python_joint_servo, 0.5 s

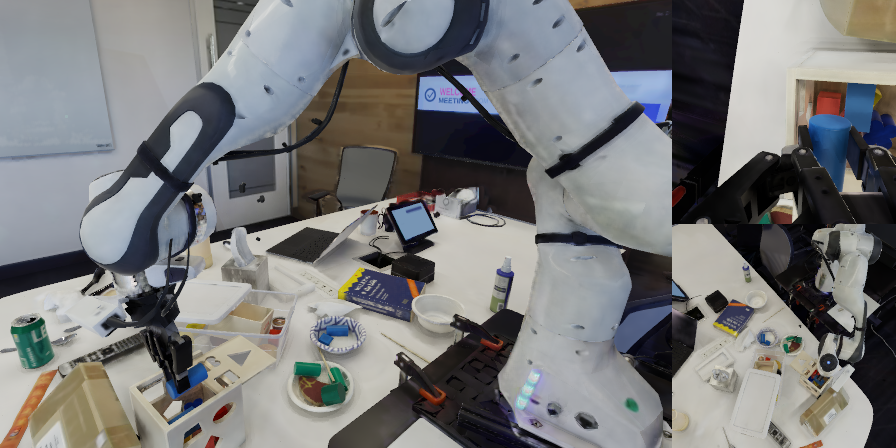R joints 49 42 -8 -101 16 128 112, 427 415 182, -26 -5 -96, 96 13 -27, 29. Camera -97 557 635, 69 -65 -33, -68 -74 3
arm.servo_j([0.849, 0.740, -0.134, -1.754, 0.281, 2.226, 1.960])
arm.gripper.move(0.029)

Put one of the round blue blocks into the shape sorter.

arm.servo_j([0.829, 0.864, -0.108, -1.707, 0.297, 2.320, 1.940])
arm.gripper.move(0.000)
